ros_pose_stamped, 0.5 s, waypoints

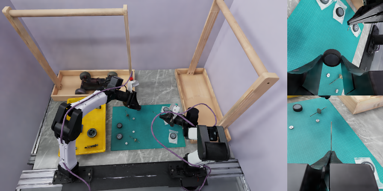R 290 -187 89, 48 87 -15, 88 -46 12, 1. L 341 -46 131, -1 -86 -51, -67 -37 64, 35. Camera -156 -49 972, 57 -3 -82, -5 -100 1
right_pose: {position: {x: 0.2903, y: -0.1867, z: 0.0892}, orientation: {x: -0.629, y: -0.424, z: -0.579, w: 0.298}}
right_gripper: {position: 0.0011}
left_pose: {position: {x: 0.3413, y: -0.0457, z: 0.1305}, orientation: {x: 0.809, y: -0.314, z: 0.175, w: 0.465}}
left_gripper: {position: 0.0347}

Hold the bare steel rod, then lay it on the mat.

right_pose: {position: {x: 0.2902, y: -0.1866, z: 0.0891}, orientation: {x: -0.630, y: -0.424, z: -0.578, w: 0.297}}
right_gripper: {position: 0.0000}
left_pose: {position: {x: 0.3422, y: 0.0221, z: 0.0953}, orientation: {x: 0.908, y: -0.286, z: 0.170, w: 0.253}}
left_gripper: {position: 0.0191}
